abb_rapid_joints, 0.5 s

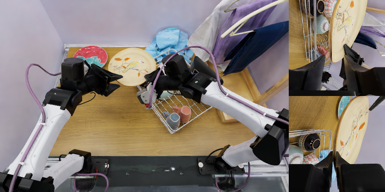R joints 45 86 75 -24 -17 -93, 315 29 255, 35 76 -55, 38 43 82, 6. L joints -12 61 59 -30 22 -76, 291 147 274, 68 -53 -51, 40 -33 86, 42. Camera -111 42 853, 49 -1 -87, -1 -100 0
T_ROB_R: MoveAbsJ [44.9,86.2,75.2,-24.2,-16.6,-93.1], vmax, fine, tool0;
T_ROB_R: g_MoveTo 5.6;
T_ROB_L: MoveAbsJ [-12.3,61.0,58.6,-30.5,22.3,-75.8], vmax, fine, tool0;
T_ROB_L: g_MoveTo 41.8;

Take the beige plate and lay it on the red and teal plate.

T_ROB_R: MoveAbsJ [44.7,86.3,75.4,-25.0,-17.0,-93.3], vmax, fine, tool0;
T_ROB_R: g_MoveTo 0.0;
T_ROB_L: MoveAbsJ [-14.0,63.4,56.3,-26.2,19.7,-77.0], vmax, fine, tool0;
T_ROB_L: g_MoveTo 42.4;
